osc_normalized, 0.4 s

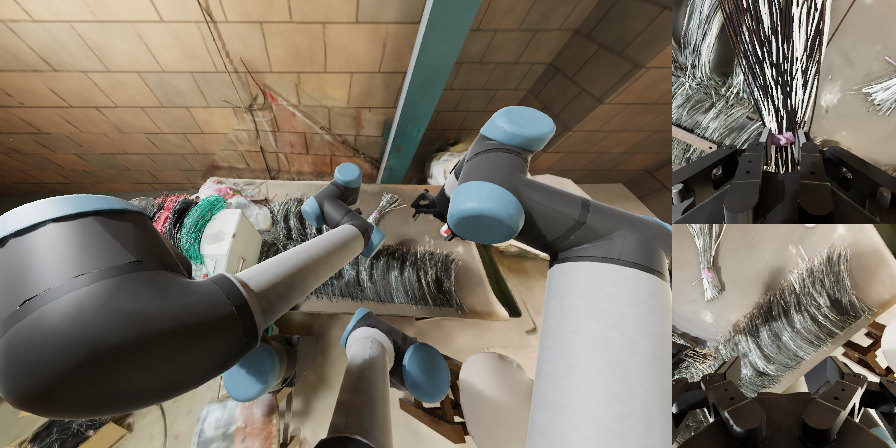R 329 -251 349, 1 -2 -100, -68 -73 1, 85. L 453 -26 133, 0 0 -100, 40 -92 0, 22. Camera 79 7 795, 50 0 -86, 0 -100 0

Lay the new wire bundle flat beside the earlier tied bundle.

[0.000, 0.000, 0.000, 0.000, 0.000, 0.000, -1.00, 0.331, -0.196, -0.147, -0.002, 0.000, -0.407, 1.00]
